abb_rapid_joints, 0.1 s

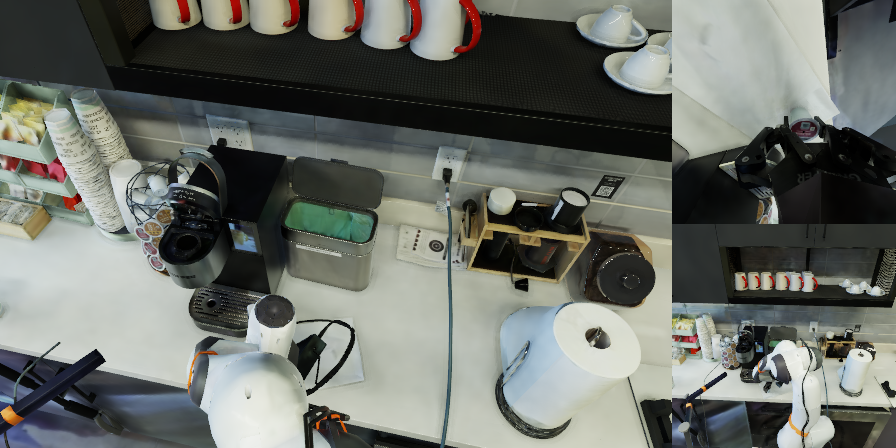R joints 25 9 4 -141 21 157 -64, 444 262 28, 5 20 -98, -96 29 2, 49. Camera 94 3 1029, 63 16 -76, 25 -97 1
MoveAbsJ [25.3,9.5,3.9,-140.8,20.8,157.4,-63.8], vmax, fine, tool0;
g_MoveTo 49.5;

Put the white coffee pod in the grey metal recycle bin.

MoveAbsJ [23.0,-1.8,3.5,-145.3,23.5,153.9,-65.7], vmax, fine, tool0;
g_MoveTo 9.8;
